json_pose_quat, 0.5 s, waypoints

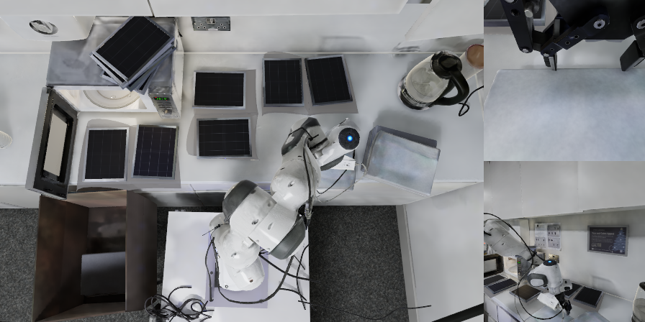R 427 -338 45, 27 -2 -96, -3 -100 1, 88. Camera -14 3 1410, 25 -1 -97, 3 -100 2
{"arm": {"position": [0.427, -0.338, 0.045], "rotation": [0.007, 0.990, -0.014, 0.137], "gripper": 0.088}}

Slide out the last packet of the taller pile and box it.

{"arm": {"position": [0.366, -0.332, 0.111], "rotation": [0.004, 0.991, -0.014, 0.131], "gripper": 0.087}}
